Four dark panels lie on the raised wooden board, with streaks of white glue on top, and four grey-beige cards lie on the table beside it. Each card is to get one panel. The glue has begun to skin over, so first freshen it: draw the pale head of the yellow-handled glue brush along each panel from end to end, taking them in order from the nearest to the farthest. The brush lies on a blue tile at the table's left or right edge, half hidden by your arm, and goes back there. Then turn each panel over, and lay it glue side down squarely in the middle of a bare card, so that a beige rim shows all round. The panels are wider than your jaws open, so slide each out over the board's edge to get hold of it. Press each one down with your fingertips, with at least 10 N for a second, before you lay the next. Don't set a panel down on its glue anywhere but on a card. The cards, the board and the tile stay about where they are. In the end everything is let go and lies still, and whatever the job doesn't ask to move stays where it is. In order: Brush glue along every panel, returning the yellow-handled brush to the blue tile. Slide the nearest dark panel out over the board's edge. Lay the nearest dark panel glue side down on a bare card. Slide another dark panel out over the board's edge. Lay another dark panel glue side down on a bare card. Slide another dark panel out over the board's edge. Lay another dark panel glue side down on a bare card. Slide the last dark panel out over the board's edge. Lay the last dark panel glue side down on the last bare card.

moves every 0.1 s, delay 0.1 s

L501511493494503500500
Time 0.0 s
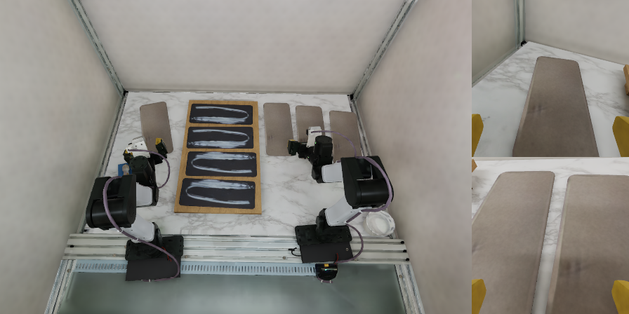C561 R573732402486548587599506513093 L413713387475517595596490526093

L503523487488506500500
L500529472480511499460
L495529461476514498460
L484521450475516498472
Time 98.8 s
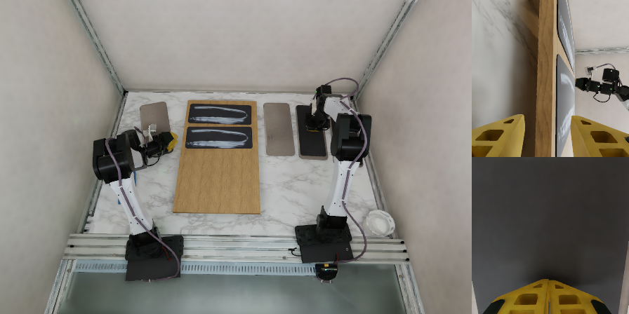C561 R589745423501598521600500496000 L438733406580519557524403498032

R502503476497499501500
R502503475496499502500
R501504477495499502500
R501506477494499502500
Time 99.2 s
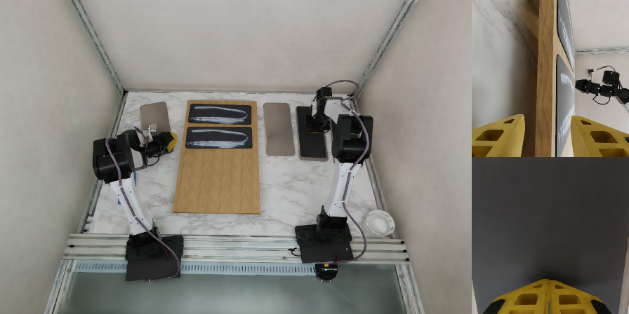C561 R589745421501598522600500496000 L438733406580519557524403498032

R500506479492499502500
R500506480489499502500
R499499486489499502500
R498493493490499502500
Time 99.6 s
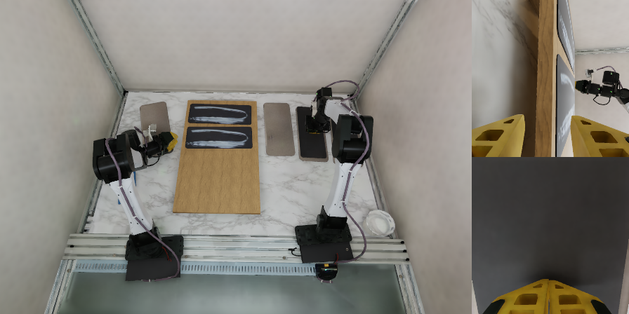C561 R589745419501598519600500496000 L438733406580519557524403498032

R498487502494499501500
R498483507497499501500
R499488506499499501500
R500494503
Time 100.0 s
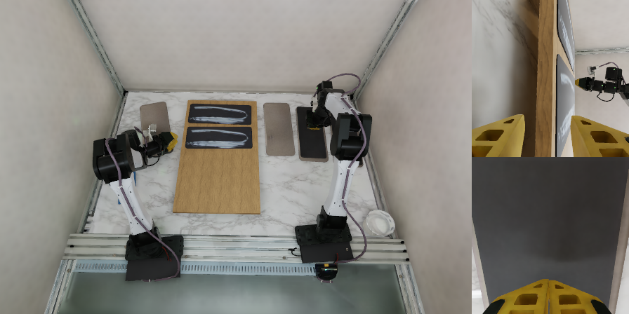C561 R589740423500599517600500496000 L438733406580519557524403498032

R500500497
R499502495
R499502494
R499501495
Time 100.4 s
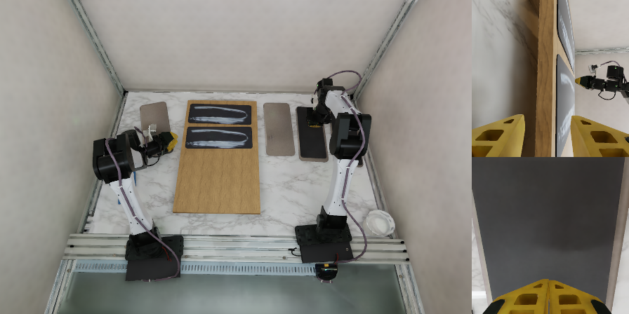C561 R589740425500599516600500496000 L438733406580519557524403498032

R499500496
R499500496
R499500497
hold
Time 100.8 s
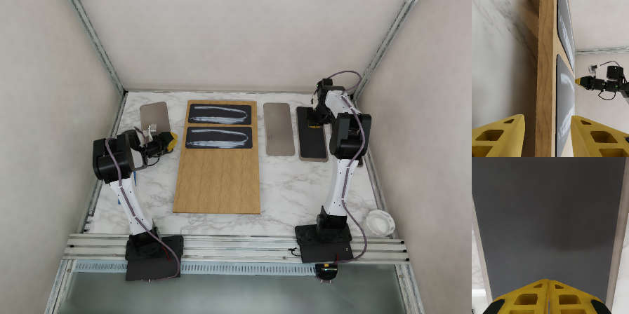C561 R589740424500599515600500496000 L438733406580519557524403498032

hold
hold
hold
hold
R500494501504504500500
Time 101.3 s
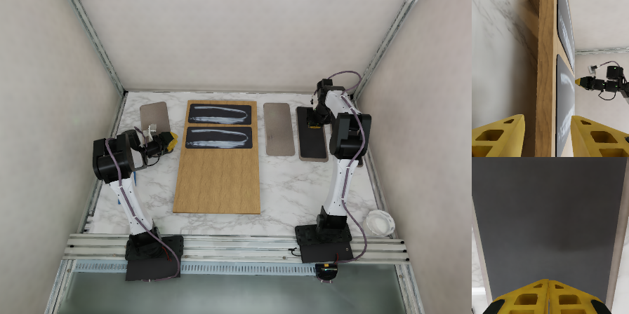C561 R589740423500599515600500496000 L438733406580519557524403498032

R501489502506510500500
R501490494506522502540
R500490486506533504540
R499487479506545505535
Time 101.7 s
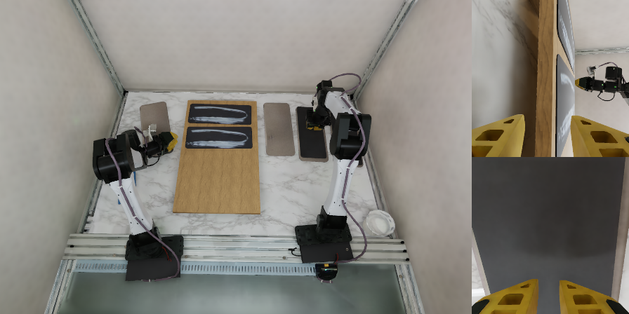C561 R589741420500599512599502487027 L438733406580519557524403498032

R499483477508554506511
R500484474508559506506
R501487471507562507500
R501489470506563507500
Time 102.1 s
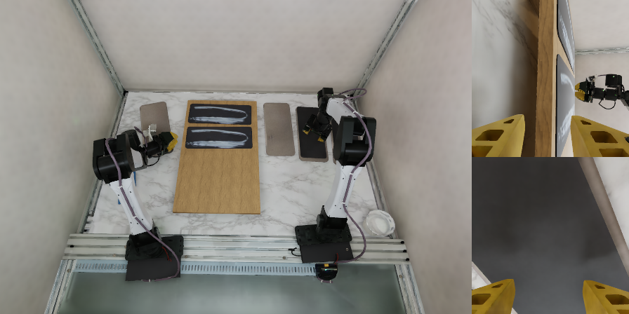C561 R588741409500599510582506443050 L438733406580519557524403498032

R500491469506563507500
R499492470506561507500
R499492470505559508500
R500494475506550507500
